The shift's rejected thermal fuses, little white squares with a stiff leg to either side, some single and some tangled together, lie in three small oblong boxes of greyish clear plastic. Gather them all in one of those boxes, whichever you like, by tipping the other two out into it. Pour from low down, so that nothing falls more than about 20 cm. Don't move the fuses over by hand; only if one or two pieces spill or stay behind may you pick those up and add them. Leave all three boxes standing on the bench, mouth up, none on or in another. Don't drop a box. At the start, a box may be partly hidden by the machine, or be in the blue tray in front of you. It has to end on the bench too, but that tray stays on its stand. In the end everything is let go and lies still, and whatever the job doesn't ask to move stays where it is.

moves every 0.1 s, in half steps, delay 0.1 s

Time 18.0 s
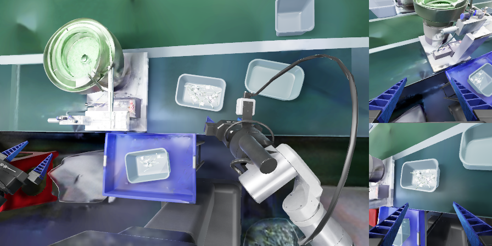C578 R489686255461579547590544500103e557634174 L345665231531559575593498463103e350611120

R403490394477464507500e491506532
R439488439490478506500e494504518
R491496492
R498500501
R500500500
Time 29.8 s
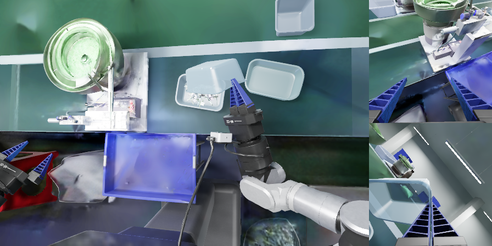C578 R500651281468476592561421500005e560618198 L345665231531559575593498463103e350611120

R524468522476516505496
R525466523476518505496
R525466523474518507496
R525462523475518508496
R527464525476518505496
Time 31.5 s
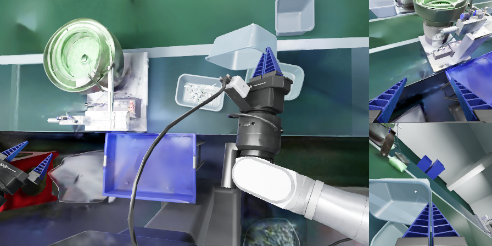C578 R522639296508518598572431507005e565597201 L345665231531559575593498463103e350611120

R621504554499546520496e494524508
R641508547497556527496e491528508
R655516532496562535496e489530509
R662530513494566542496e491530505
R660550489494570551496e490534504
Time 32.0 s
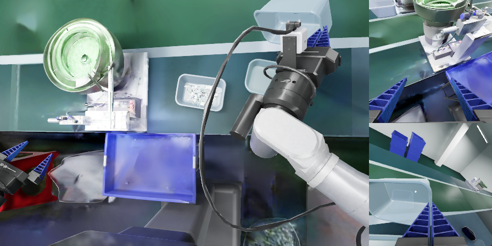C578 R555643306546529584582450472005e563603202 L345665231531559575593498463103e350611120

R646568463493572559496e490536501
R628586439491574566496e490536498
R600600423491572572496e489536496
R567610415491570574496e489536494
R536612410492566576496e491534492
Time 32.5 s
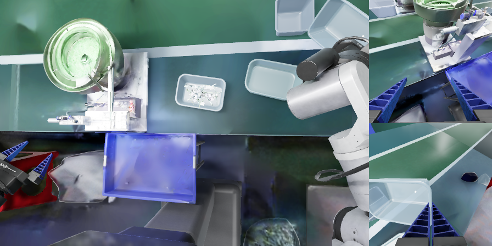C578 R586665293559568543566491425005e561612202 L345665231531559575593498463103e350611120

R506606413495562576496e492532488
R486594420496556572496e494530487
R469578434497550566496e492526488
R464562449499544559496e492522491
R464544462499534548496e495518491
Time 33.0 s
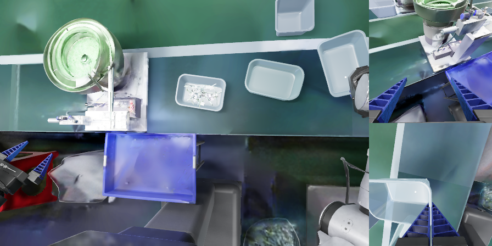C578 R584689274519596519519515403005e559620200 L345665231531559575593498463103e350611120

R471530472500526534496e498514491
R483516486501516520496e498508494
R492508494501506510496e499504498
hold
hold
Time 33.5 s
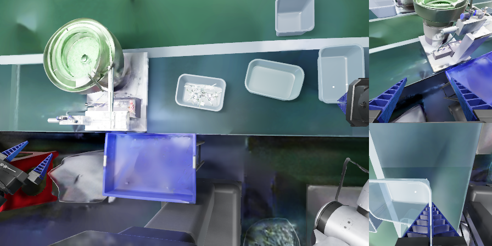C578 R579694269500599517500517401005e558622198 L345665231531559575593498463103e350611120

R497500503
hold
hold
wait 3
R498512501
R498524501
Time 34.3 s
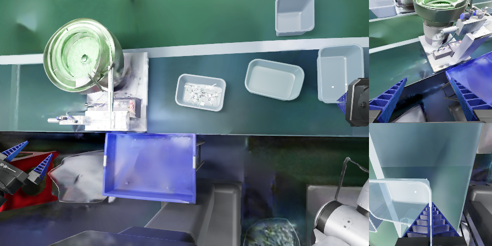C578 R579694269500598517500517402005e558622198 L345665231531559575593498463103e350611120

R500528500
R502528499
R501530502
R500530500
R500516500500500500527
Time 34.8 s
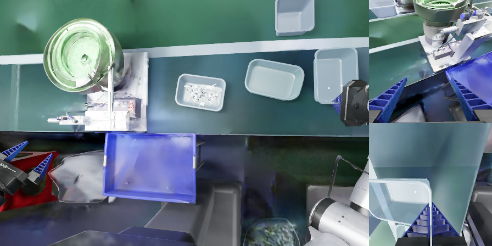C578 R578701270499598518500518402005e556624199 L345665231531559575593498463103e350611120

R503504500500500500527
R503502500499500498519
hold
hold
hold
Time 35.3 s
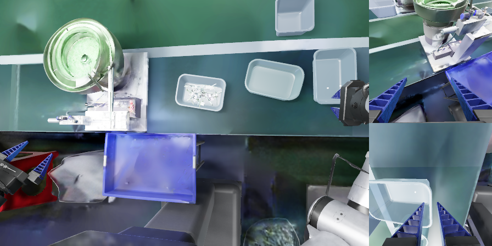C578 R578703270500599517500517401030e556624200 L345665231531559575593498463103e350611120

hold
R500476494502500499507
R499450490500500500507
R521424484502498499539
R537414481502498499536
R562420467500500500540
R574428460500500500536
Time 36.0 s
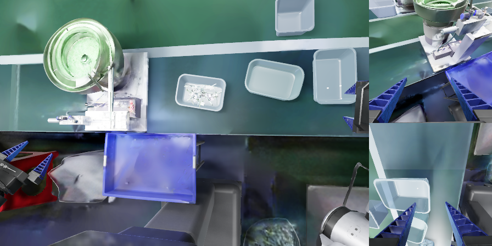C578 R583688266500598518500518402074e560620196 L345665231531559575593498463103e350611120

R550462470500502500524
R515488490500502500509
hold
hold
hold
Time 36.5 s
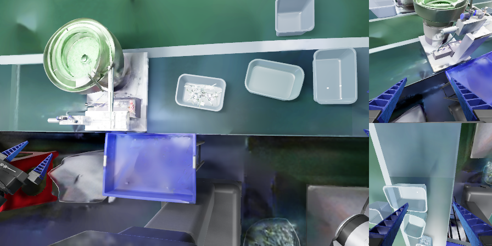C578 R591681261500598518500518402103e564615194 L345665231531559575593498463103e350611120

hold
hold
hold
hold
hold
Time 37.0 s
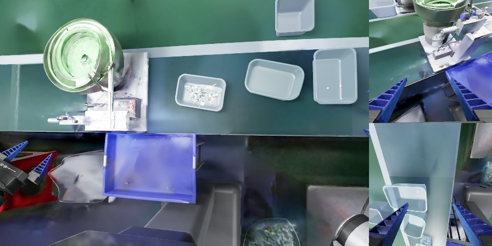C578 R591681261500598518500518402103e564615194 L345665231531559575593498463103e350611120

hold
hold
hold
hold
hold
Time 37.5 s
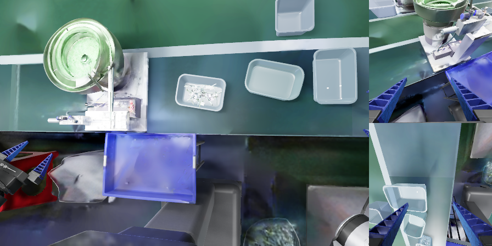C578 R591681261500598517500517402103e564615194 L345665231531559575593498463103e350611120

done
